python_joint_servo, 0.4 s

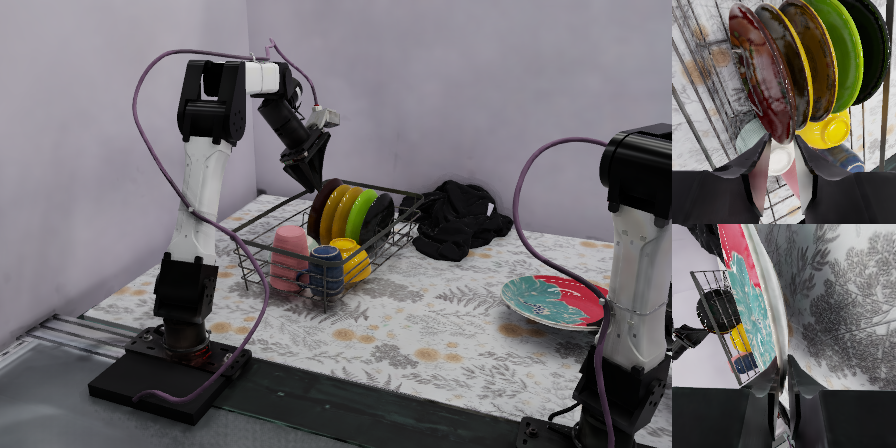R joints -33 85 20 8 -55 40, 262 -296 50, 70 51 -49, -41 -27 -87, 6. L joints 6 119 112 -65 30 18, 442 275 161, 32 -48 -82, -35 -86 37, 22. Camera -684 -224 579, 86 35 -38, 37 -93 0
right.servo_j([-0.583, 1.482, 0.344, 0.137, -0.952, 0.700])
right.gripper.move(0.006)
left.servo_j([0.100, 2.079, 1.950, -1.134, 0.527, 0.309])
left.gripper.move(0.022)

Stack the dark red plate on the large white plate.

right.servo_j([-0.591, 1.557, 0.329, 0.242, -0.961, 0.664])
right.gripper.move(0.000)
left.servo_j([0.078, 2.096, 1.932, -1.089, 0.523, 0.300])
